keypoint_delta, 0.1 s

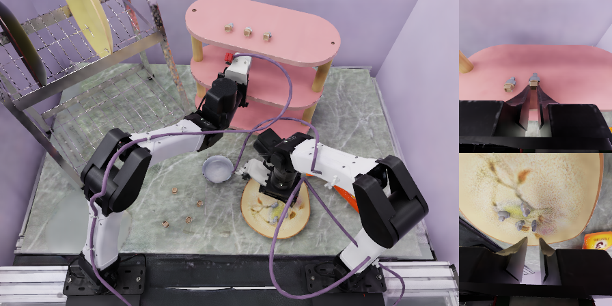R 181 892 383, 0 100 0, 34 0 94, 22. L 44 729 668, 32 10 94, 95 0 -33, 13. Camera 947, 1 86 51, 100 -1 0

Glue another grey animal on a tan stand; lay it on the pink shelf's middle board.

R500500500501500504498500496 L500500500512500496488500504
